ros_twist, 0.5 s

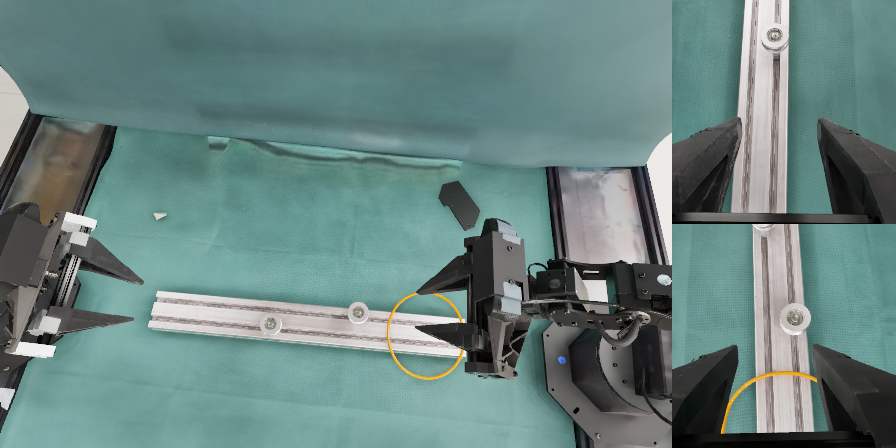R 20 -158 200, 0 75 -67, 100 -2 -2, 40. L -8 198 214, 3 -76 -65, -100 -3 -1, 40. Camera -109 -59 719, 41 4 -91, 11 -99 0

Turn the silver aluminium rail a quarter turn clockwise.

right_twist: {linear: {x: 0.041, y: 0.025, z: -0.093}, angular: {x: -0.38, y: 0.24, z: 0.06}}
right_gripper: {position: 0.026}
left_twist: {linear: {x: -0.023, y: 0.011, z: -0.095}, angular: {x: 0.40, y: -0.21, z: 0.07}}
left_gripper: {position: 0.026}
